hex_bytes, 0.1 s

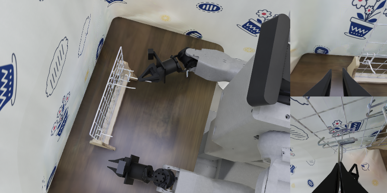R -19 1125 364, -89 -10 -44, 2 96 -27, 4. L -128 1152 42, -90 37 24, 25 -2 97, 19. Camera 1431, 0 97 25, 100 0 0

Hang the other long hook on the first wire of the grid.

82C7D28407FE82186CFFF800800800800800800C86
